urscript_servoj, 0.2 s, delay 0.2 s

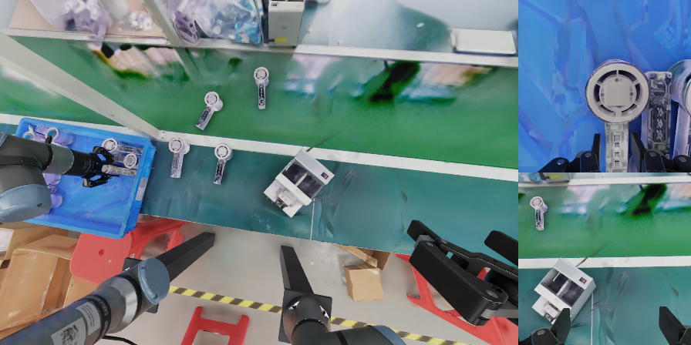R joints -71 -54 -112 -77 82 16, 379 -352 418, 47 1 -88, 1 -100 0, 88. L joints -50 -92 -130 -48 90 -49, 398 454 58, 0 -1 -100, 100 -2 0, 34. Camera 387 -126 654, 13 8 -99, 15 -99 -7
servoj([-1.2428, -0.9430, -1.9502, -1.3444, 1.4289, 0.2757]) # right
rq_move(0) # right
servoj([-0.8769, -1.6104, -2.2727, -0.8340, 1.5652, -0.8636]) # left
rq_move(155) # left

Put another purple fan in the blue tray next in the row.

servoj([-0.8440, -1.4522, -2.2252, -1.0402, 1.5654, -0.8309]) # left
rq_move(108) # left
